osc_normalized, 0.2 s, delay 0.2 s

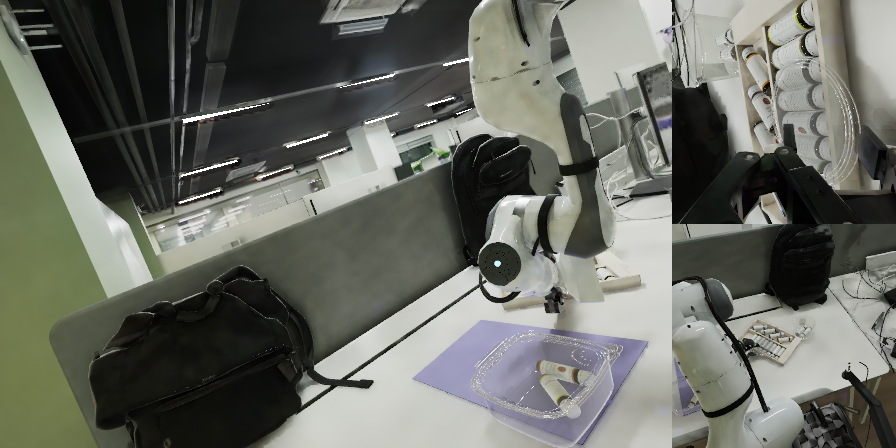R 529 -123 47, 27 -82 -51, -16 48 -86, 50. Camera 63 607 411, 88 -46 -6, -45 -81 -37

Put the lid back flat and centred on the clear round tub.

[0.002, -0.001, -0.002, 0.000, 0.000, 0.000, -0.14]
